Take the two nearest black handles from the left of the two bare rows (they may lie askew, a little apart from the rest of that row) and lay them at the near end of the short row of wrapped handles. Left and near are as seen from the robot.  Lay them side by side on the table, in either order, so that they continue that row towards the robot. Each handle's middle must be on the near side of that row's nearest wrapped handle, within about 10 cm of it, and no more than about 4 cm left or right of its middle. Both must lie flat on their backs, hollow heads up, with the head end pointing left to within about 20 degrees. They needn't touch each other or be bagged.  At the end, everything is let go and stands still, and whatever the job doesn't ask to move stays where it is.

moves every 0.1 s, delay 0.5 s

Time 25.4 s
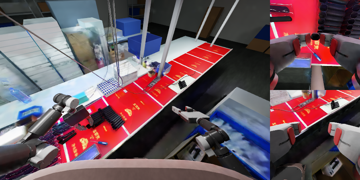C547 R602686368500565576600501499106e605626230 L389710335502600501575498566030e386612273 E500547

L451501459500497501500e497506482
L458500460499498502500e497505484
L466500465e498504488
L475500473499498501500e499502491
L486499483e499502494
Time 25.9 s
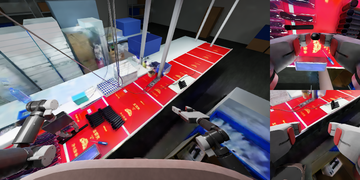C547 R602686368500565576600501499106e605626230 L360711320502600501574497567030e382615265 E500547

L495500493e500501497
hold
hold
hold
hold
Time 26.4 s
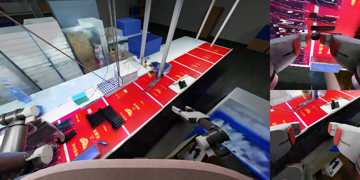C547 R602686369500565576600501499106e605626230 L342711302500600500572500570030e381617258 E500547

L500505501501501500500
L500510502
L500512500
L500512500
L500512499
L500512499
L501512499
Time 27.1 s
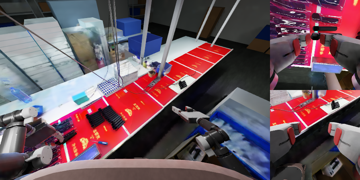C547 R602686368500565576600501499106e605626230 L340712302499600501572500569030e381618257 E500547

L501512499
L500512500
L500512500
L500510499
L500508499
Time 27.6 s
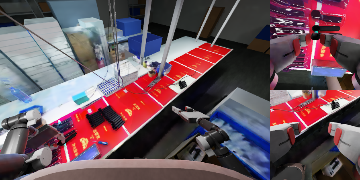C547 R602686368500565576600501499106e605626230 L340719302499600501572500569030e381618256 E500547

L500504499500501500525
L500502499500501500525
L500501500500500500506
L501499500
L500494500500500500506
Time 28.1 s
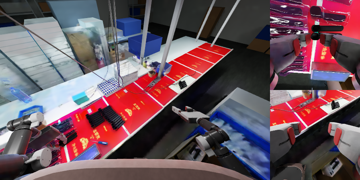C547 R602686368500565576600501499106e605626230 L340724302500600501572500569030e380618256 E500547

L500489500500500500505
L500487500500500500511
L500486501500500500511
L500493501
L500492501500500500523
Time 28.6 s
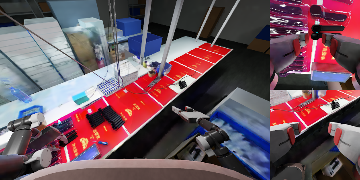C547 R602686368500565576600501499106e605626230 L340725302500600501572500569055e380618256 E500547

L500488500500500500525
L499492501500500500508
L500495500500500500516
L500492500500500500516
L500495500500500500505
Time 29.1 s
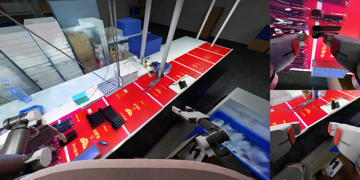C547 R602686368500565576600501499106e605626230 L340719301499600500573500569074e380618256 E500547

hold
hold
hold
L504490501e505501502
L513470501e512501507
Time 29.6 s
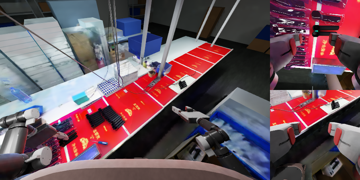C547 R602686368500565576600501499106e605626230 L341715301500600500573500569106e381618257 E500547

L521457499e518501510
L517464500e515500508
L509485500e506500503
L502498500
hold
hold
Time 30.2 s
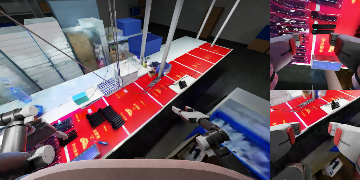C547 R602686368500565576600501499106e605626230 L344706301499600499573501569106e383618258 E500547

hold
hold
hold
hold
hold
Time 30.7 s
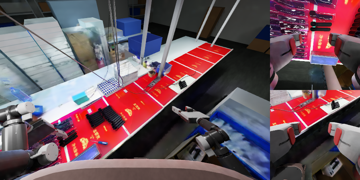C547 R602686368500565576600501499106e605626230 L347699300499600500572500569106e386618260 E500547

hold
hold
hold
hold
hold
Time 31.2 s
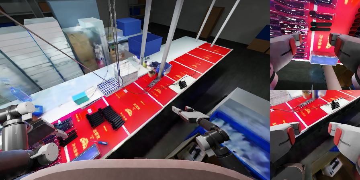C547 R602686368500565576600501499106e605626230 L347699300499600500572500569106e386618260 E500547

hold
hold
hold
hold
hold
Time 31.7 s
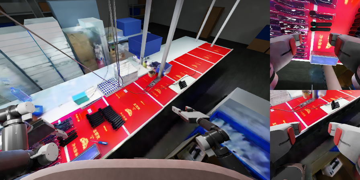C547 R602686368500565576600501499106e605626230 L347699300499600500572500569106e386618260 E500547

done
